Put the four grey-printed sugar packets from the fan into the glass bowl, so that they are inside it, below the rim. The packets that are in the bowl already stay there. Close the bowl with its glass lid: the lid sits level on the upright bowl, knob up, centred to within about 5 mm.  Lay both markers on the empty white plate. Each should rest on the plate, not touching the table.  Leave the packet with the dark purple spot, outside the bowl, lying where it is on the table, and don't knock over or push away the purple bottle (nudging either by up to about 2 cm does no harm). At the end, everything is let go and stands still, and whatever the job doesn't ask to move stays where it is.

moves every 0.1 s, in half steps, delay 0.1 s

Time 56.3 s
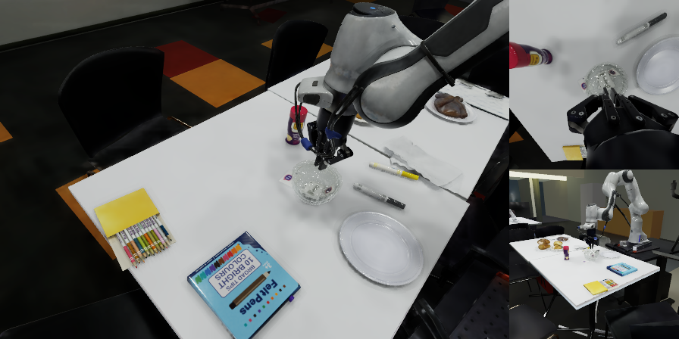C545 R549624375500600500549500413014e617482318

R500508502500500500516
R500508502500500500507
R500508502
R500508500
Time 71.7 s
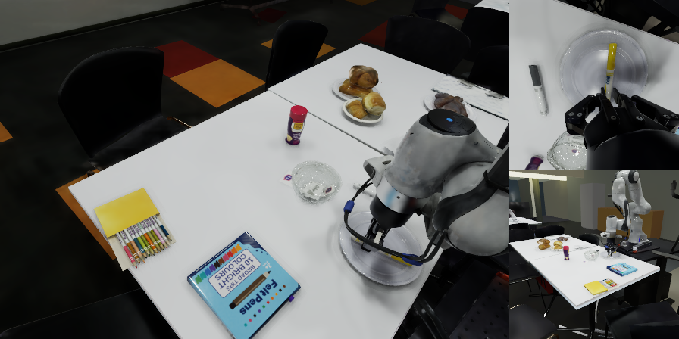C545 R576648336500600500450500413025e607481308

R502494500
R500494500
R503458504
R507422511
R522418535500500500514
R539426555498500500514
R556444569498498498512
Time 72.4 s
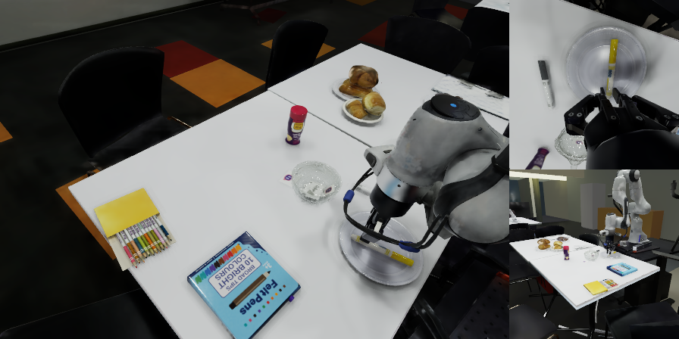C545 R575640341499600502449501414037e612477306

R549468546
R544482548494496497500
R538492551494496497500
R538494567494496497500
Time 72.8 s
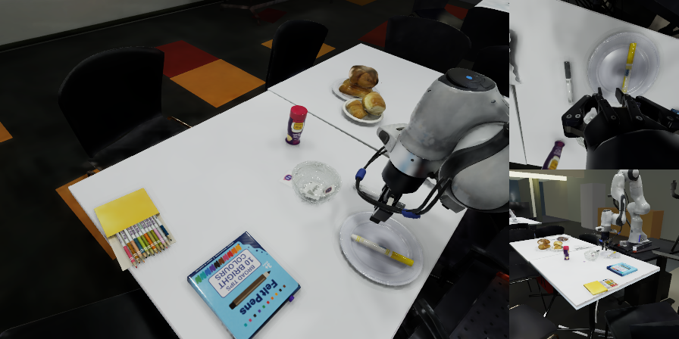C545 R582636351499600503449502414039e619475306

R532496554494498497500
R529500558494498499500
R527506558492496499500
R527508560492496499500
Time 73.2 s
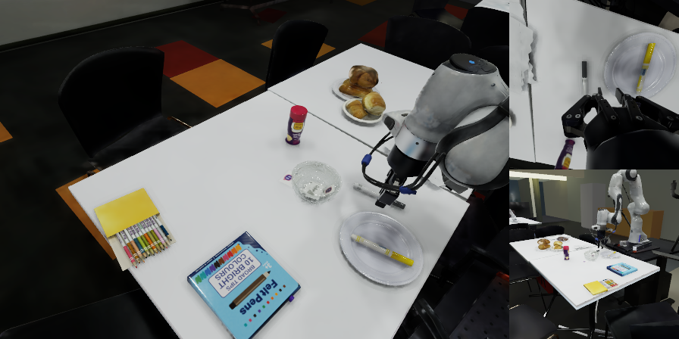C545 R588635361500600503449503414039e622475309

R525510556492498499500
R516512536492498499500
R509520523492498501500
R504526515492498501500
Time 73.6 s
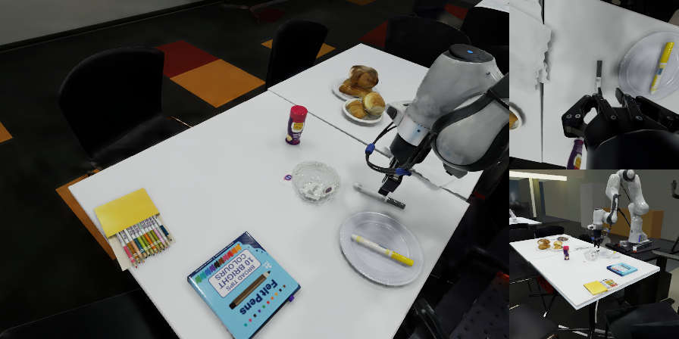C545 R592635369500600503449503414039e624477313

R504528515492498501500
R502528514494498501500
R502526514494498501500
R502524512494498501500
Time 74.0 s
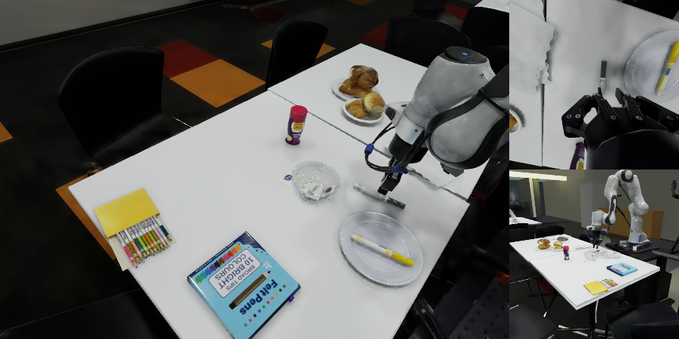C545 R593638371501600502449502414039e623478316

R502522512494498501500
R504522515
R504520513
R503516508
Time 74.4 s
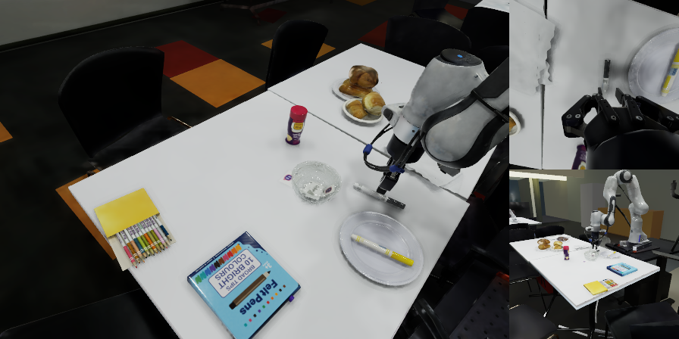C545 R594639373501600502449502414039e623480318

R500514502
R498510500
R498508498
R498506498
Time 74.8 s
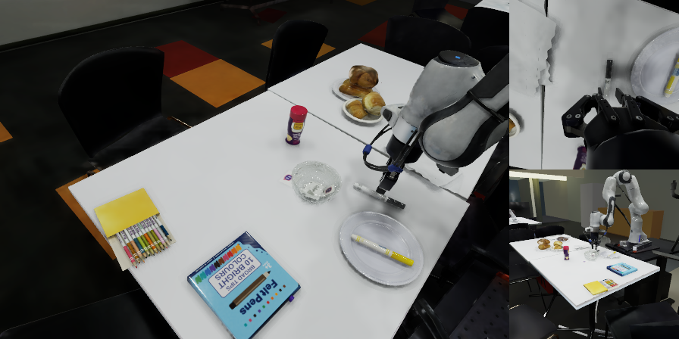C545 R594641374500600501449501414039e623481319

R498504498
R498502498
hold
hold
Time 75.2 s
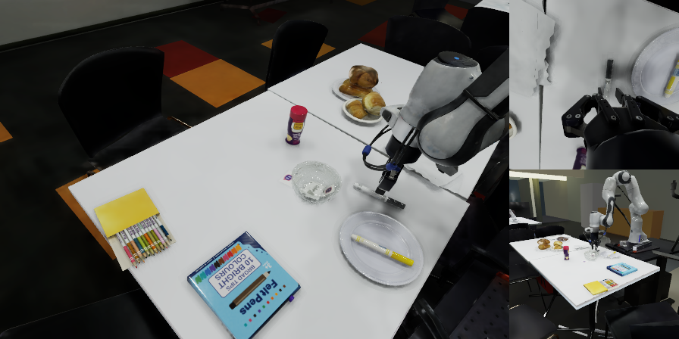C545 R594641374500600500450500413039e623481320

hold
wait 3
R502514500
R504528500502504500500
R504542500
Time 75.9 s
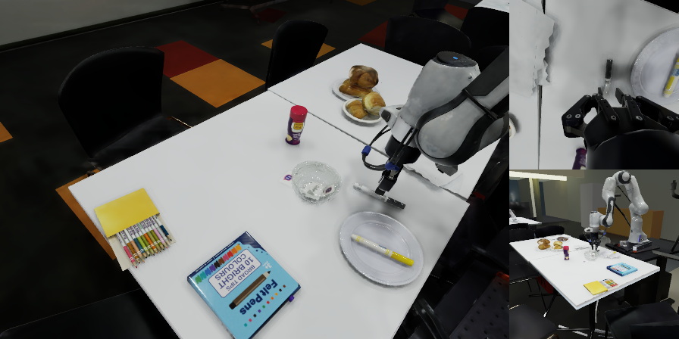C545 R594642373500600499450499413039e623482321

R501550504
R501542506
R501530506
R499516508506502501460
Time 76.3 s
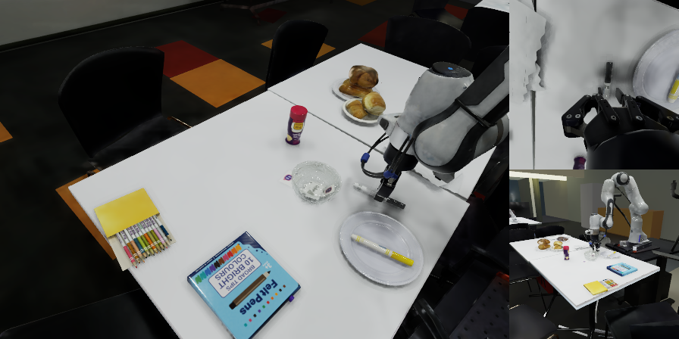C545 R595648372500600498450498414039e622485324

R499508510506502501460
R497504510506502501464
R499502510506502501474
R499504508506502501484
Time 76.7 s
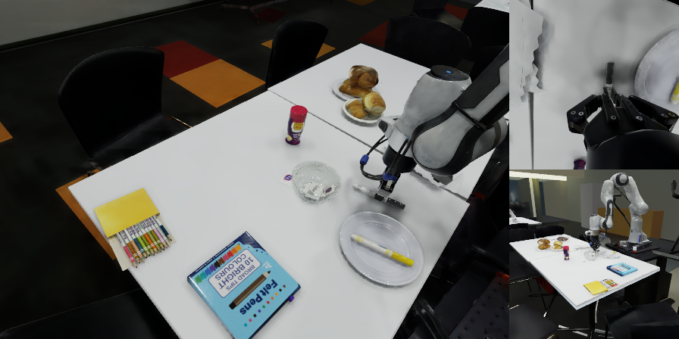C545 R594648373500600498449498414014e621486325

R499504506504502499485
R498504502504502499485
R498504500502500498485
R498504498
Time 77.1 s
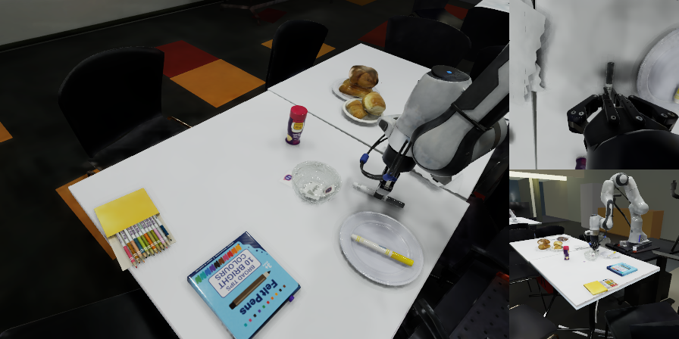C545 R594648374500600500449500414014e621486325

R500504496
R500504496
R500502496
R500468496
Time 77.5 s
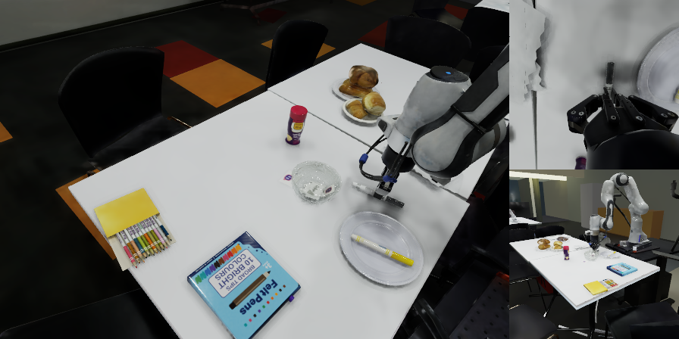C545 R594648374500600500449501414014e620486324

R501434494
R493414461
R485398426
R485412395
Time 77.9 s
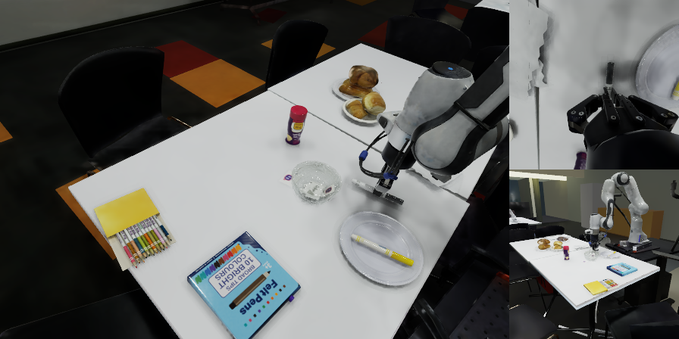C545 R592643373499600502449501414014e621483320

R485432379
R489450380
R490464384496498498490
R492470398
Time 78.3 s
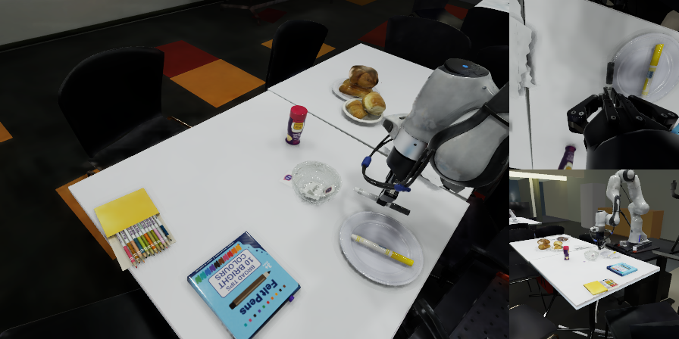C545 R588638357500600500449500414014e621477311

R492472414
R495472429
R500472454
R502482466
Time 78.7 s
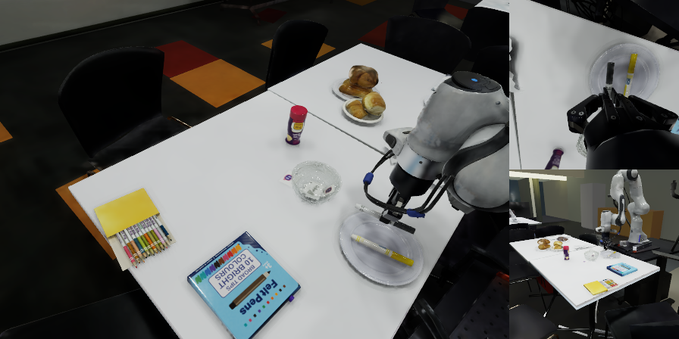C545 R586638345500600499450499413014e620475307

R503490474
R505496478
R504498480
R504502484
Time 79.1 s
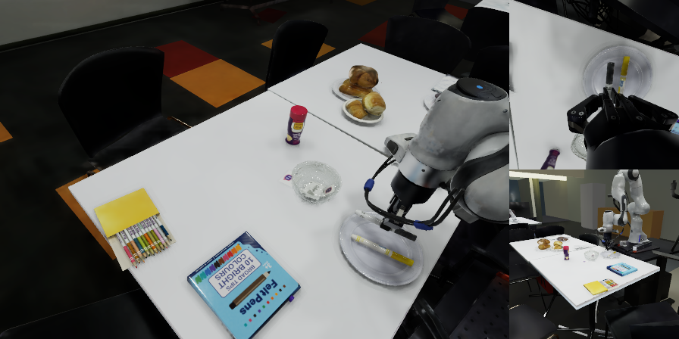C545 R585639342500600500450500413014e619475306

R504504486
R504506486
R504508486
R505504491
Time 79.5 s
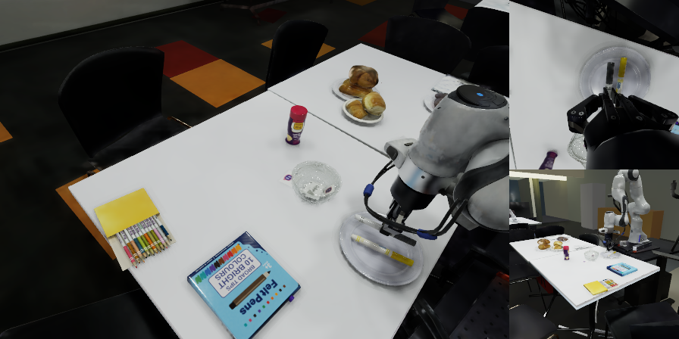C545 R585641340500600500450500413014e617475306

R507498495
R506494499
R506490501
R506490501
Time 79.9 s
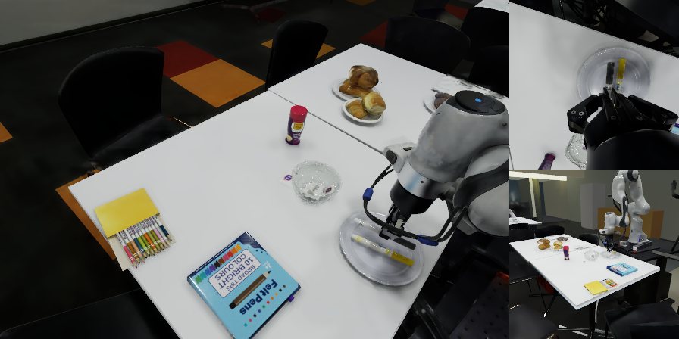C545 R585642339500600500450500414014e616476307

R506490501
R506490501
R504490500
R504490499
R502490498
R502492498
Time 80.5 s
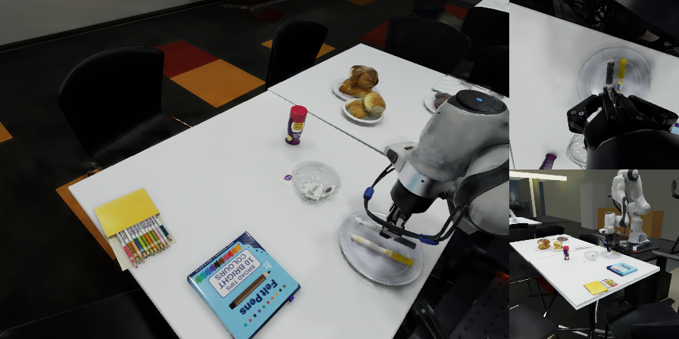C545 R585641340500600500450500414014e616476306

R502494498
R502496498
hold
hold
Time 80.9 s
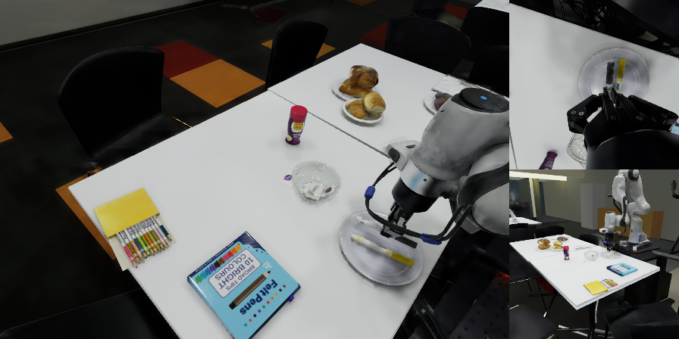C545 R585640339500600500450500414014e617475306

hold
hold
hold
hold
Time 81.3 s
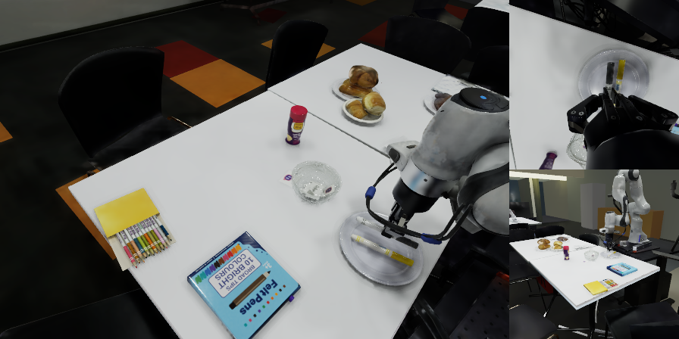C545 R586640339500600500450500414014e617475306

hold
R500516504
R499532506
R499540506
R497548506
R493546509
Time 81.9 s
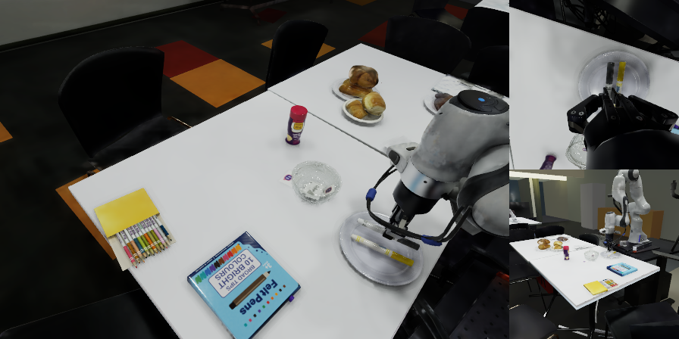C545 R587642338502600499450500413014e616476306

R491542511
R491532511
R491526511
R491520511503500504514
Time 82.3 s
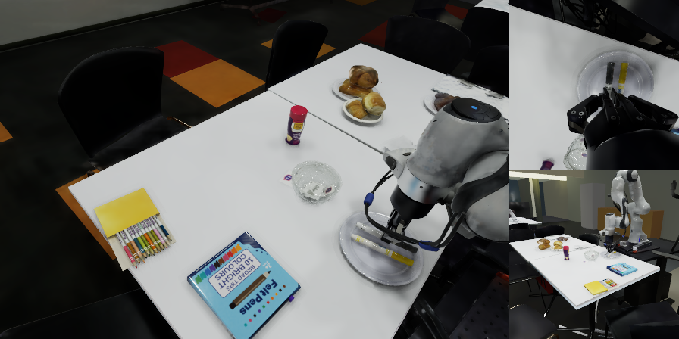C545 R587645338502600499450500413014e613478309

R491518511503500504511
R491518509503500504511
R491518509
R493516507
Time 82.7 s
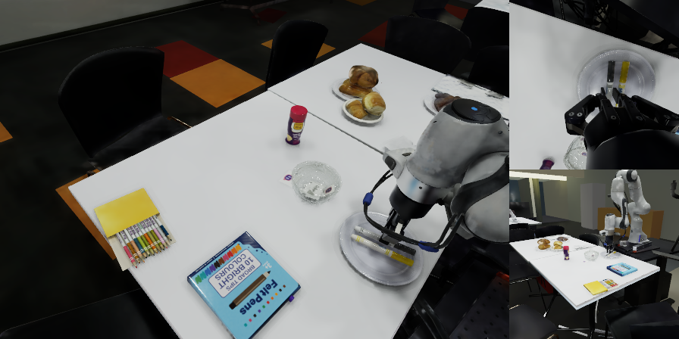C545 R586646339501600500450500413025e612479310

R495514505
R498508504
hold
hold
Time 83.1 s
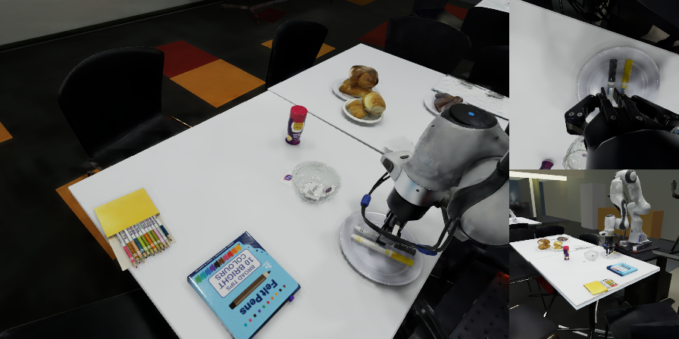C545 R586648340500600500450500413025e611481311

R498496500
R500494498
R500462498
R500428498
R502386496500500500535
R507354491498500498535
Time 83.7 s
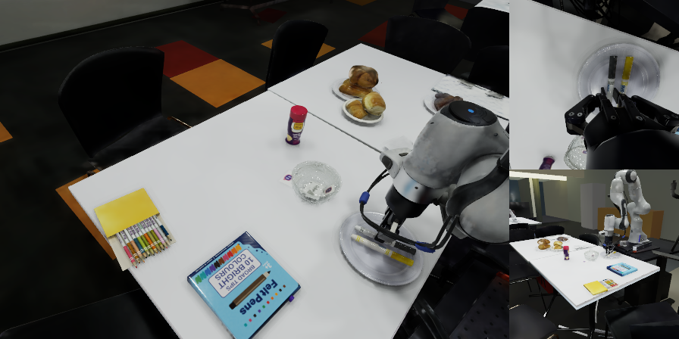C545 R584644341499600501451500413028e615477307

R518342488498500498532
R526344487498500498522
R530388482498498498512
R531430478
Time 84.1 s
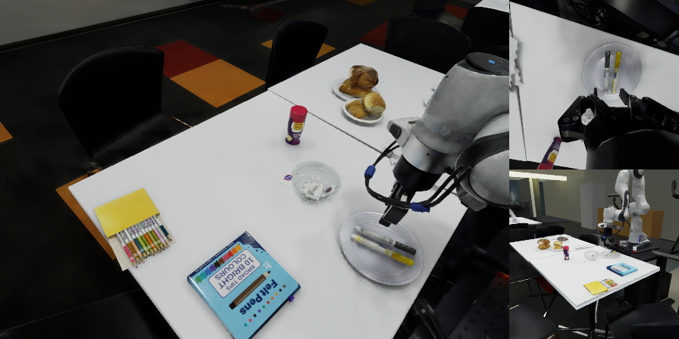C545 R582624343499600501449501414060e626468293

R529468475
R527490477
R523496481
R520496484
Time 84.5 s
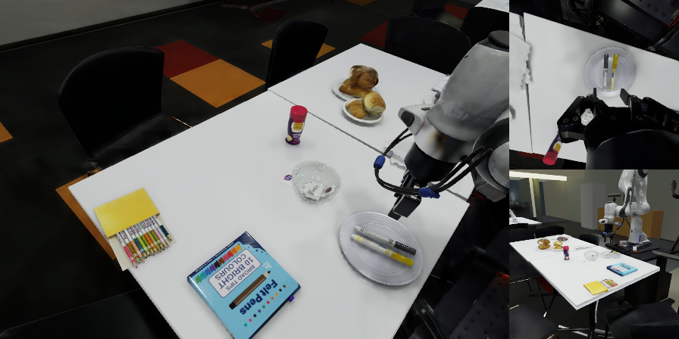C545 R584621341500600501449501414060e631466286

R515494490
R509492495
R504492497
R500494498
